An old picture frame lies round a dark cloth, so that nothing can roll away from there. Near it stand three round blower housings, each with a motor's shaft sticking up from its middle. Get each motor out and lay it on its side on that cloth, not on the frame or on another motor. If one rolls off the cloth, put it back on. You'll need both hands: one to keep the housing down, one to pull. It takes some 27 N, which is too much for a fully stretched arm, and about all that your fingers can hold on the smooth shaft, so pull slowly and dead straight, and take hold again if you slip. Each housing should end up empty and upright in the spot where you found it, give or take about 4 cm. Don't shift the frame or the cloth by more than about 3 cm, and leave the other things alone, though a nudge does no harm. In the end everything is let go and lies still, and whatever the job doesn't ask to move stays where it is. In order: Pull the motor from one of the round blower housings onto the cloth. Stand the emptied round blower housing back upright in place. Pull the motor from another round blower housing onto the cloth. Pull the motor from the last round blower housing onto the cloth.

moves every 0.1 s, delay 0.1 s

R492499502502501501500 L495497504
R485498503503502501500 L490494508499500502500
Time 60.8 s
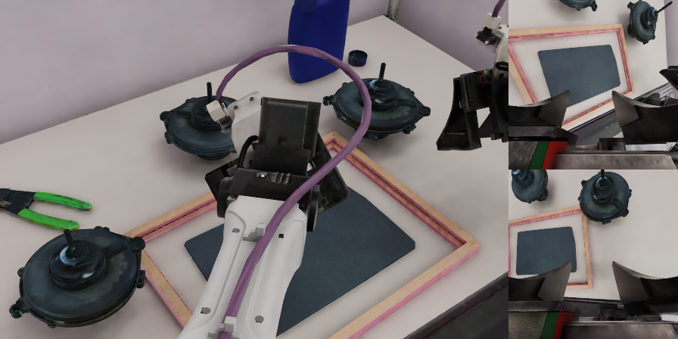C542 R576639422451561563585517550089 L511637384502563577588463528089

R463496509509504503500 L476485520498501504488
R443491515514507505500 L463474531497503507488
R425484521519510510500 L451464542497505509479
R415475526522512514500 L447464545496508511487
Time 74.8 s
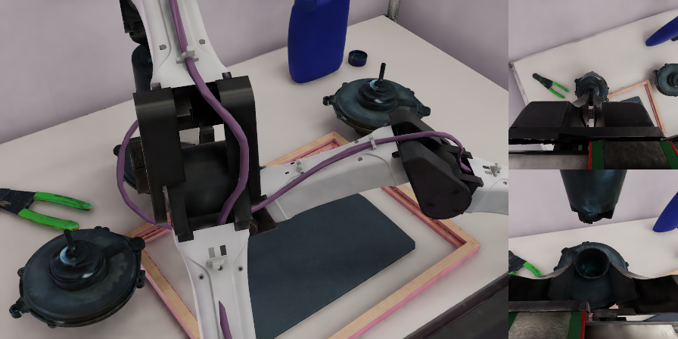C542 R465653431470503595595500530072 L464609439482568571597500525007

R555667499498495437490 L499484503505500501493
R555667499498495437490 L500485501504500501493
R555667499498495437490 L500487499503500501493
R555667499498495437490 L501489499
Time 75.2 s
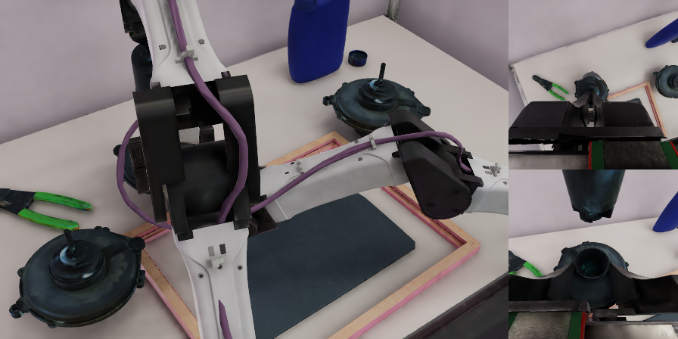C542 R465653431470503595595500530072 L463608440481566573597500525007

R555667499498495437490 L501492498
R555667499498495437490 L501493498
R555667499498495437490 L500495498
R555667499498495437490 L500495498
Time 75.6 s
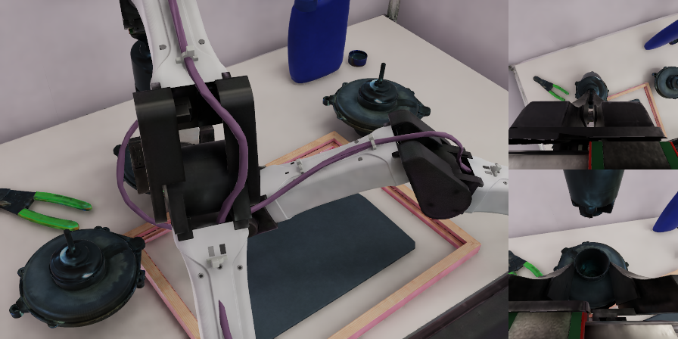C542 R465653431470503595595500530072 L463607440481565573597500525007

R555667499498495437490 L500496497
R555667499498495437490 L501499497
R555667499498495437490 L501500497
R555667499498495437490 L501500497
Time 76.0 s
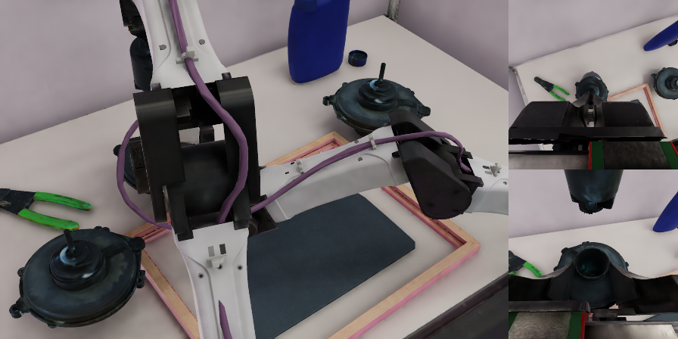C542 R465653431470503595595500530072 L463606440481565574597500525007

R534615500498496456490 L500500497
R513562501499498476490 L501500497
R507523504500500490490 L501500497
R502489508500502502490 L501500497
R508493516 L501500497
R514495524 L501501498
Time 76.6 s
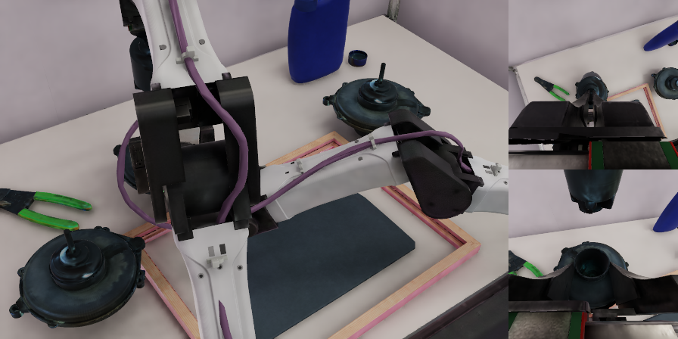C542 R465653431470503595595500530072 L463605440481564574597500525007

R524496537 L501501498
R532496551 L500503499
R500500500500500500490 L500500500500500500493
R500500500
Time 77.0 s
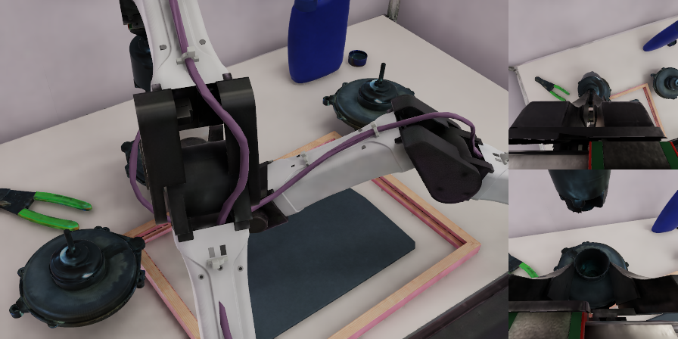C542 R470653434468503595595501532072 L463605440481564574597500525007

R495499498
R498500497
R497500497
R497500497
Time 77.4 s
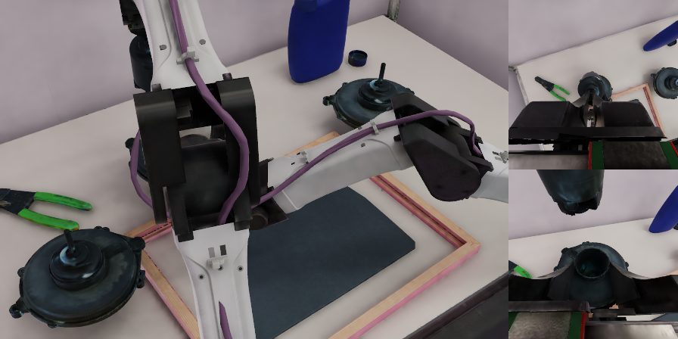C542 R469653435471503596596500529072 L463605440481564574597500525007

R499497501500499500490
R502494505500499501490
R507491515
R513489523500499502490
R518489532
R523489542
R526489550500501500490
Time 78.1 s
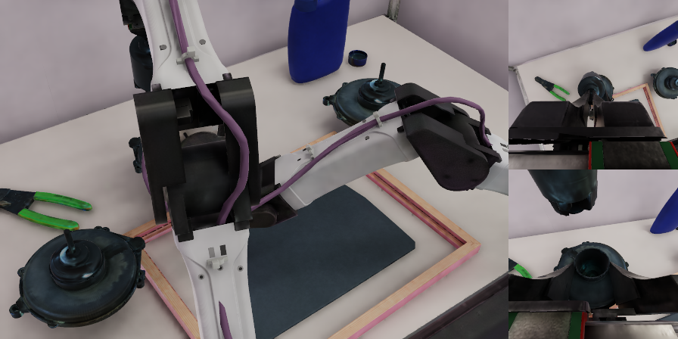C542 R472653438468503595595501532072 L463605440481564574597500525007

R527489553
R522488546
R500500500500500500490
R500500500500500500490
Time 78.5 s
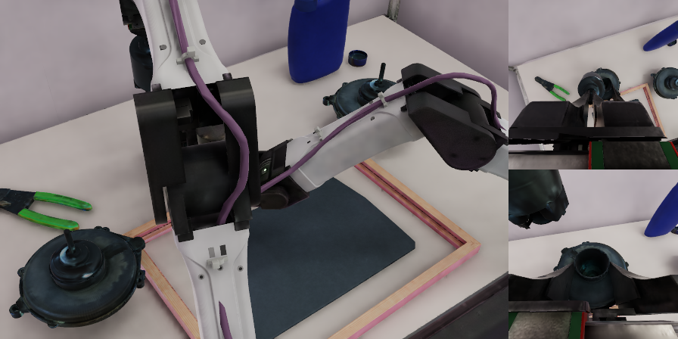C542 R477653446469504595595501531072 L463605440481564574597500525007

R498499499
R500499502
hold
hold
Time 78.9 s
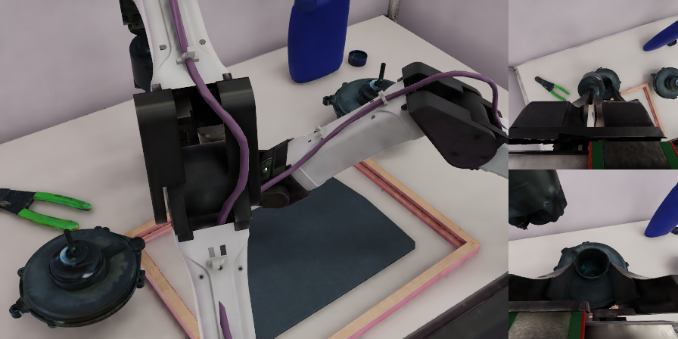C542 R477653446470504595595500530072 L463605440481564574597500525007

R498484500501501504490
R496470500501501507490
R499465504501501507490
R501461507501501507490
R505461515501500507490
R510461523502500506490
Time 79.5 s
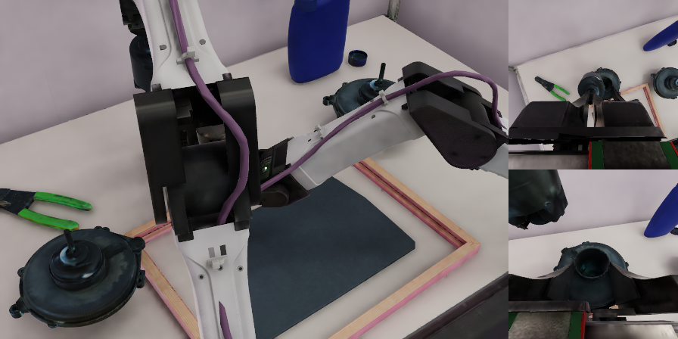C542 R477653446470504595595499530072 L463605440481564574597500525007

R512464526502500506490
R512466528502500506490
R508477522502500506490
R504487515501499505490
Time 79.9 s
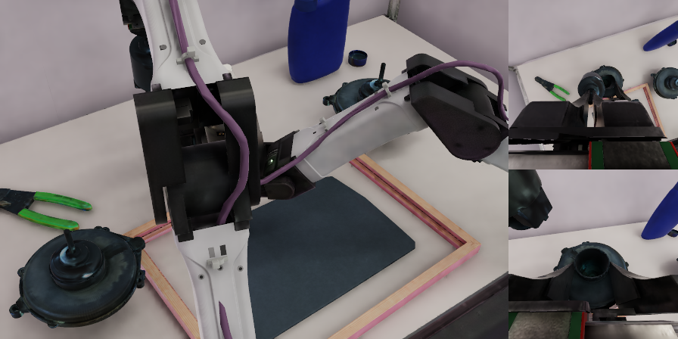C542 R480653451471505595596498529072 L463605440481564574597500525007

R503495509501499502490
R503503508500499499490
R503500508500499499517
R503498508500499499517
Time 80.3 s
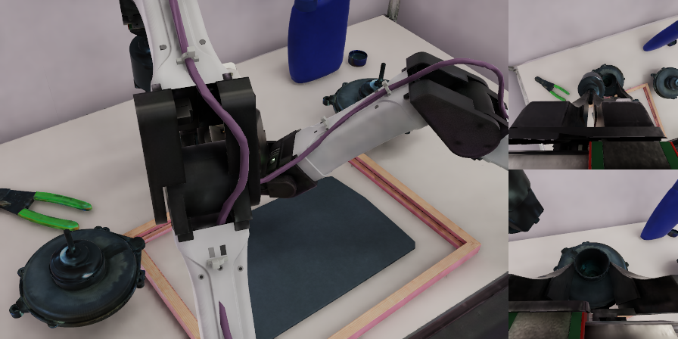C542 R481653451471504596596499529073 L463605440481564574597500525007

R503491506500499499516
R503484505
R508469494500497498500 L501500500
R512454483499495498500
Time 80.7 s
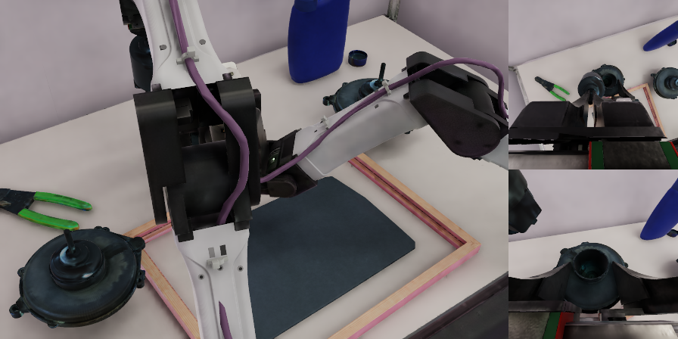C542 R481653451471504596596498529088 L463605440481564574597500525007

R529442480493491497493 L508500497502504500493
R541431482487489497493 L515500494504507501493
R555425495477487498482 L538501485509516501493
R563422511469487500486 L559496481515525502493
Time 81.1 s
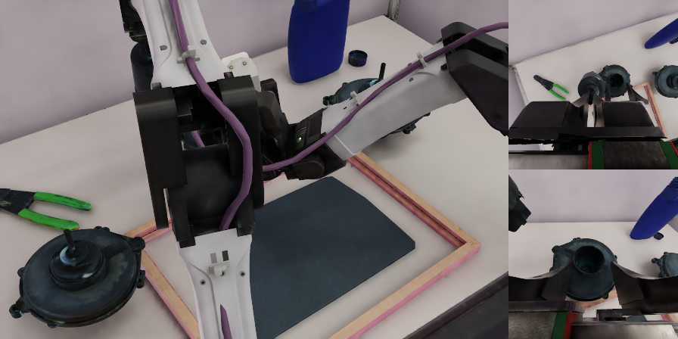C542 R494646447466520592592485537078 L464609436481565573597501524007

R572434523462487497476 L581493479522535501493
R581454530459488492484 L595489482527541500493
R582476524456486485476 L599493485529544498493
R576484513455483483486 L597499486528545497493
